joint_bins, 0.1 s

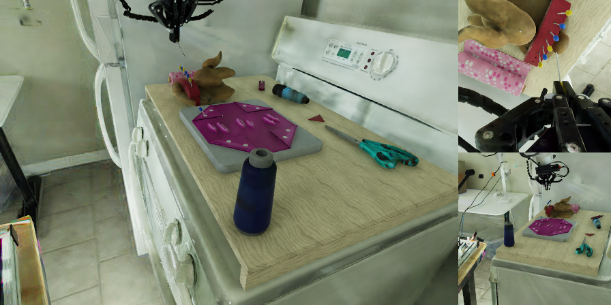R joints 0 0 24 -109 15 119 -86, 537 292 239, 8 29 -95, -97 -20 -14, 6. Camera 217 -372 348, 52 67 -53, 81 -59 5

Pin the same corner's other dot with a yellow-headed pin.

127 131 127 133 122 118 117 1
